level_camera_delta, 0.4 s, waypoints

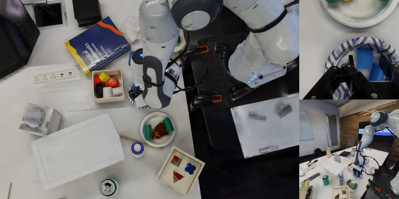R -12 1339 385, 5 98 -17, -96 0 -28, 52. Camera 1379, 0 96 28, 100 0 0

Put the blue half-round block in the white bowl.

R498514500500500500499
